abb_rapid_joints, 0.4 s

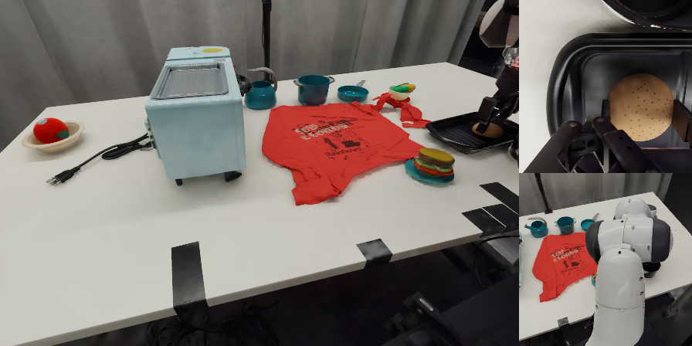R joints -28 44 -17 -97 18 138 -51, 490 -458 25, -1 0 -100, 4 100 0, 60. Camera 137 378 391, 73 -28 -62, -38 -93 -3
MoveAbsJ [-28.0,43.7,-16.7,-96.8,17.7,137.8,-50.7], vmax, fine, tool0;
g_MoveTo 59.6;

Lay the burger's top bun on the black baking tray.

MoveAbsJ [-29.6,45.7,-15.4,-93.9,17.7,137.3,-50.8], vmax, fine, tool0;
g_MoveTo 77.7;
